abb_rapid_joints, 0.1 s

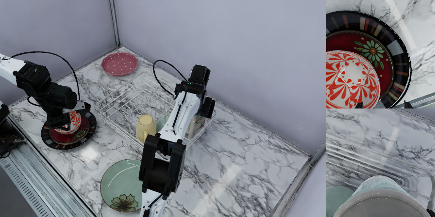R joints 23 134 130 -53 0 0, 539 -172 156, 51 22 -83, 39 -92 0, 80. L joints -61 94 75 -67 -9 -32, 168 148 126, 17 2 -98, -48 -87 -10, 41. Camera -30 -529 865, 50 46 -73, 68 -73 0
T_ROB_R: MoveAbsJ [22.5,134.3,130.0,-52.6,0.2,0.4], vmax, fine, tool0;
T_ROB_R: g_MoveTo 80.2;
T_ROB_L: MoveAbsJ [-61.5,93.6,74.5,-67.4,-8.6,-31.9], vmax, fine, tool0;
T_ROB_L: g_MoveTo 41.4;

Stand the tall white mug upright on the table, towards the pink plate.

T_ROB_R: MoveAbsJ [22.1,128.2,131.1,-52.4,-2.1,1.6], vmax, fine, tool0;
T_ROB_R: g_MoveTo 38.6;
T_ROB_L: MoveAbsJ [-57.0,87.3,69.6,-57.3,-0.2,-31.4], vmax, fine, tool0;
T_ROB_L: g_MoveTo 41.7;
